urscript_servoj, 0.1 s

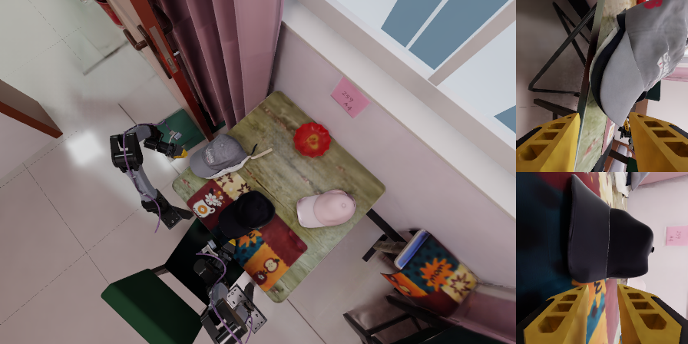R joints 89 94 17 32 61 -39, 151 -51 52, 88 32 -34, 37 -5 93, 27. L joints 55 123 68 -74 58 45, 261 437 52, 50 -76 -42, 20 -37 91, 50. Camera 275 -113 1256, 16 18 -97, 73 -68 -1
servoj([1.5490, 1.6370, 0.3044, 0.5538, 1.0692, -0.6795]) # right
rq_move(181) # right
servoj([0.9541, 2.1443, 1.1951, -1.2888, 1.0114, 0.7868]) # left
rq_move(117) # left

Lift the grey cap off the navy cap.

servoj([1.5932, 1.6355, 0.3022, 0.3949, 1.1406, -0.5627]) # right
rq_move(167) # right
servoj([0.9540, 2.1446, 1.1911, -1.3319, 1.0267, 0.7868]) # left
rq_move(119) # left
